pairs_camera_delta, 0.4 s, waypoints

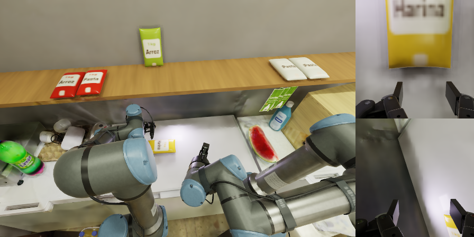R 120 160 757, 26 -18 95, -24 94 25, 66. L -225 160 1045, 0 66 75, 5 75 -66, 57. Camera 973, 0 -66 -75

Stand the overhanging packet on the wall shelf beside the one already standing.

R: position x=+31 y=+123 z=+32 rotation rx=+9.7 ry=+13.0 rz=-12.7 grip=-1 | L: position x=-10 y=-4 z=+4 rotation rx=+0.0 ry=-0.3 rz=-0.3 grip=+1
